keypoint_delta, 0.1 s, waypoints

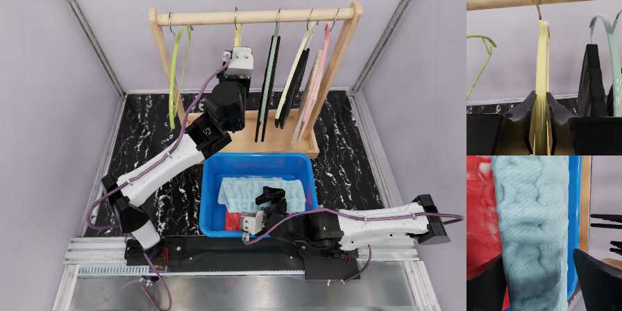R 93 780 285, -57 51 64, 2 -77 63, 72. L 1 479 545, 4 -14 99, 100 5 -3, 11. Camera 957, -1 87 50, 100 1 0

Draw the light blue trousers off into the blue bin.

R501518496505514479499518497 L500502502488499500511500499
